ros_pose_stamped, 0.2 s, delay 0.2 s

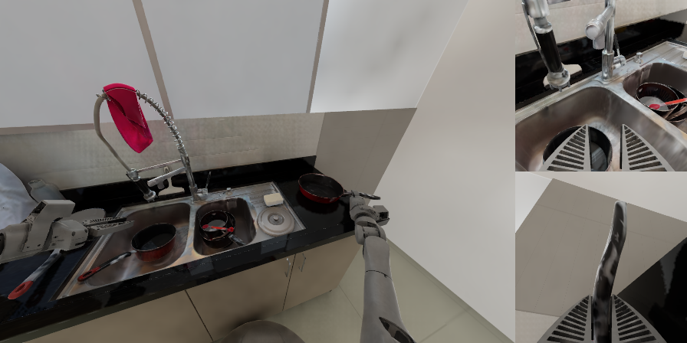R 695 -515 45, 91 -39 -15, -23 -18 -96, 22. L 427 527 120, 75 -32 -57, -39 -92 0, 39. Base. Camera 51 26 559, 87 0 -50, 0 -100 0
right_pose: {position: {x: 0.6946, y: -0.5150, z: 0.0449}, orientation: {x: -0.497, y: 0.572, z: -0.587, w: 0.286}}
right_gripper: {position: 0.0217}
left_pose: {position: {x: 0.4274, y: 0.5272, z: 0.1204}, orientation: {x: 0.868, y: -0.180, z: 0.454, w: 0.092}}
left_gripper: {position: 0.0385}
base: {forward: 0.0000, left: 0.0000, turn_left: 0.000}

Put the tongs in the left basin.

right_pose: {position: {x: 0.6862, y: -0.5149, z: 0.0556}, orientation: {x: -0.493, y: 0.568, z: -0.594, w: 0.286}}
right_gripper: {position: 0.0454}
left_pose: {position: {x: 0.4351, y: 0.4988, z: 0.1189}, orientation: {x: 0.865, y: -0.244, z: 0.425, w: 0.112}}
left_gripper: {position: 0.0403}
base: {forward: -0.0001, left: 0.0000, turn_left: 0.000}
